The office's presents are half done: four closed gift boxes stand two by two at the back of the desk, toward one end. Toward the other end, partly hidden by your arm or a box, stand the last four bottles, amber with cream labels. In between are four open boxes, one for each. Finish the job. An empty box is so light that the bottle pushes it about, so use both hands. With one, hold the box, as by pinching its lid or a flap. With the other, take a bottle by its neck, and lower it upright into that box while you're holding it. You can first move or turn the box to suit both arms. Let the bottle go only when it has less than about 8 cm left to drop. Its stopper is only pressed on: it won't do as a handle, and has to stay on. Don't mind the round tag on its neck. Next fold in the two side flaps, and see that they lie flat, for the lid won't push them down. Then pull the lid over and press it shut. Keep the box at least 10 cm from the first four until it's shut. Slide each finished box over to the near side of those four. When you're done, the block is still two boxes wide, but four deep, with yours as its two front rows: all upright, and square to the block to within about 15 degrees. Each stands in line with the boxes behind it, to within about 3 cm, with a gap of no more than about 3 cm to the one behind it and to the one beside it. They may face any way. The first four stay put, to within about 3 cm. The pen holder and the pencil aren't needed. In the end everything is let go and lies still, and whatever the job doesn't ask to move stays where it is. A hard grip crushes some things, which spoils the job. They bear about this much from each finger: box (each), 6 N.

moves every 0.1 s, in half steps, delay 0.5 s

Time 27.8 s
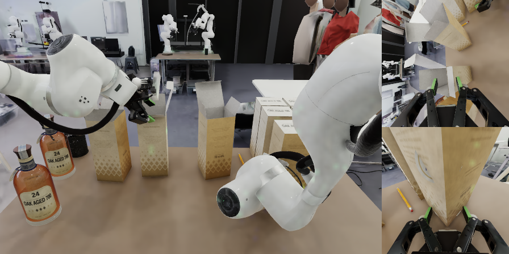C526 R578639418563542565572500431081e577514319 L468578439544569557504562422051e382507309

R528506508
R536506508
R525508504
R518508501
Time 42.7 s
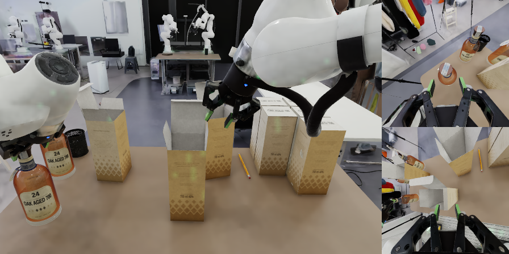C526 R516566395466587535593537496043e609504277 L392586390442571539556500583066e392518251

R487526510 L484520513500500502495
R496510503502500502460 L491510507502500500460
R500502500502500502460 L495506505502500500460
R500500498500500502460 L496502503500500500460
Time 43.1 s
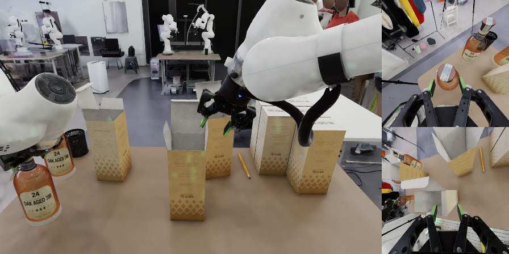C526 R513575399467588535593536496059e606503281 L386596393442571539555500583060e395516256

R502500498500500500460 L498500502500498500460
R502500498500500500464 L498500502500498500464
R502500498500500500473 L498500502500498500466
R500500498500500500483 L500500502500500500466
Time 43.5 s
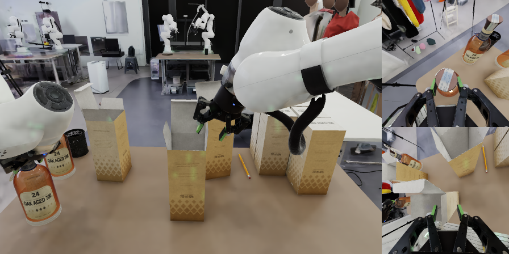C526 R512578400467587535593537496051e603503284 L384599394442571539556500583049e396514258

R500500500500500500492 L500500500500500500466
hold
hold
hold
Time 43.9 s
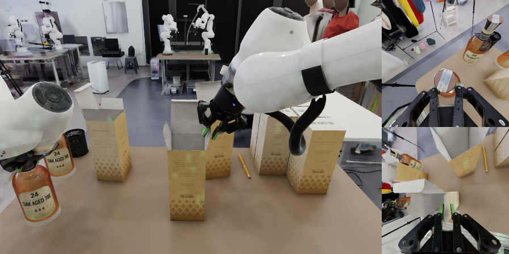C526 R512578400466587536593537497013e603503284 L383599395441571539555500583034e396514259

hold
R500502500501500504497 L500490500
R500502500499500508497 L502478500
R502502500501500518497 L518448501498508500490
R504502499502500524497 L537422502498516500490
R504504497502498528497 L567404499500524498490
R504504499501498530497 L581402499498530498490
